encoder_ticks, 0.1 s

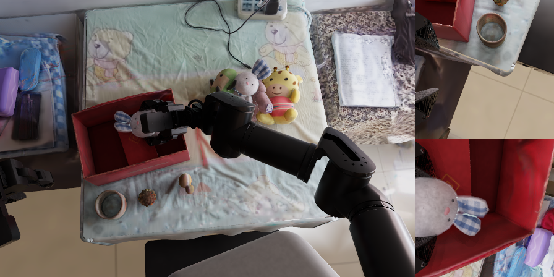R joints -57 -8 80 -67 -14 19 29, 504 188 68, 21 69 -69, 94 5 34, 70. L joints -88 93 -93 -109 -17 -51 -74, 312 416 211, 0 1 -100, -34 94 1, 55. Camera 179 25 992, 28 -2 -96, -9 -100 0
1402,1954,2957,1291,1888,2263,2381,70,1048,3106,990,810,1858,1469,1205,55

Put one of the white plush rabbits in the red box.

1404,1952,2958,1288,1889,2263,2379,83,1048,3106,990,810,1858,1469,1205,56
